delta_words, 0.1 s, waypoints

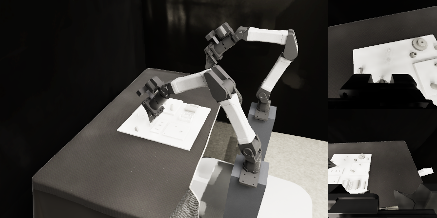R 256 601 1414, -67 68 28, 39 1 92, 74. L -59 777 1122, -49 80 35, 58 0 82, 12. Camera 819, 0 53 85, 100 0 0

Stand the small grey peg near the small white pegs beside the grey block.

R right 0 tipaway 0 L left 6 down 6 near 2 tipnear 1 close 10
